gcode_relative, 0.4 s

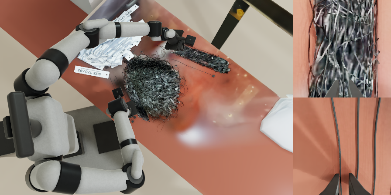R 264 41 12, 2 0 -100, 99 15 2, 8. L 597 287 25, 45 -32 -83, -57 -82 0, 8. Camera 312 -140 1368, 5 17 -98, 97 -23 0

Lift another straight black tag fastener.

T1 G91 G1 X-0.1 Y0.3 Z0.0 A0.2 B-0.1 C0.1 S0.0
T2 G91 G1 X-2.0 Y-2.9 Z26.3 A-0.3 B-0.1 C-0.3 S29.6
